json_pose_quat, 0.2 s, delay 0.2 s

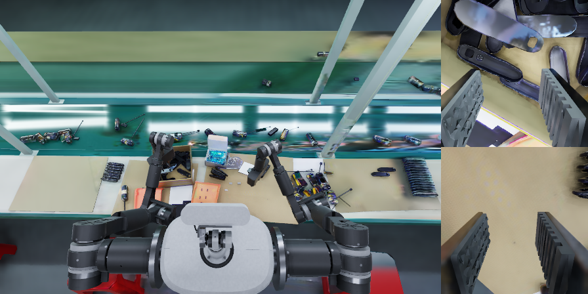R 453 -188 126, -1 -1 -100, 81 -58 -1, 32. L 533 317 132, 0 0 -100, 70 -71 0, 37. Camera -135 -21 1343, 55 2 -83, 1 -100 -1
{"right": {"position": [0.453, -0.188, 0.126], "rotation": [0.000, -0.890, -0.456, 0.007], "gripper": 0.032}, "left": {"position": [0.533, 0.317, 0.132], "rotation": [0.002, -0.925, -0.381, -0.001], "gripper": 0.037}}

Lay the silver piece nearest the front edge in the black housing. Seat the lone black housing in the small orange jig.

{"right": {"position": [0.447, -0.074, 0.122], "rotation": [0.002, -0.785, -0.619, 0.005], "gripper": 0.030}, "left": {"position": [0.553, 0.261, 0.128], "rotation": [-0.001, -0.861, -0.509, 0.004]}}
